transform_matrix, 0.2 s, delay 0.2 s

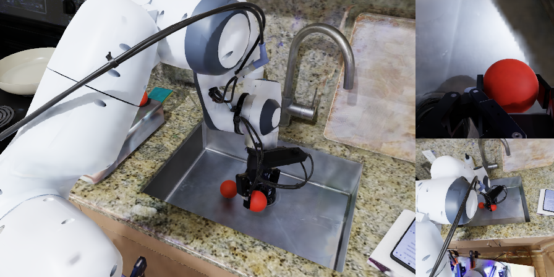R 516 -91 74, -35 -18 -92, -85 48 23, 59. Camera -92 -307 825, 66 41 -63, 53 -85 0
matrix: -0.405 -0.846 -0.346 0.516 -0.858 0.483 -0.176 -0.091 0.316 0.226 -0.922 0.074; gripper: 0.059

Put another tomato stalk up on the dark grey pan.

matrix: -0.264 -0.910 -0.321 0.471 -0.929 0.150 0.339 -0.077 -0.260 0.387 -0.884 0.078; gripper: 0.019
